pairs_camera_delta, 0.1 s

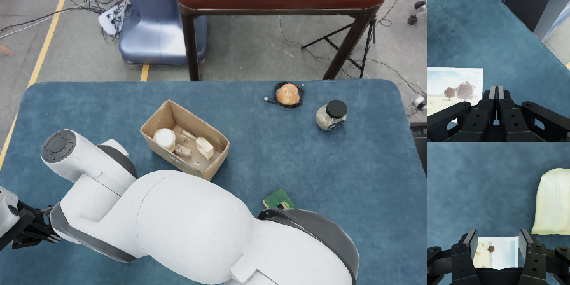R -288 136 794, -1 40 92, 73 63 -26, 46. L -438 257 735, 35 62 70, -64 71 -30, 1. Camera 866, 0 -39 -92

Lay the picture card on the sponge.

R: position x=-7 y=-2 z=+1 rotation rx=+0.1 ry=+0.0 rz=-0.9 grip=+1 | L: position x=-4 y=-1 z=+1 rotation rx=-0.1 ry=-0.3 rz=-0.7 grip=-1
